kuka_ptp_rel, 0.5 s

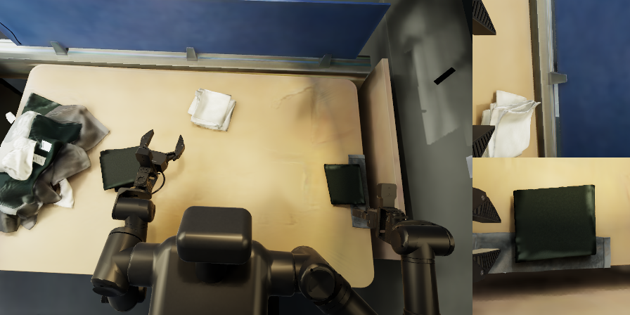R joints 70 -45 -76 -132 -82 77 0, 201 -525 89, 29 0 -96, 0 -100 0, 36. L joints 22 10 7 -133 10 32 -8, 480 229 117, 95 -15 -28, -16 -99 0, 108. Camera 50 -42 1193, 30 0 -96, 4 -100 1

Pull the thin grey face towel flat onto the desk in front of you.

R: PTP_REL {A1 2.71, A2 0.16, A3 -0.98, A4 0.46, A5 1.65, A6 -1.52, A7 2.62}
R: GRIP(35.3)
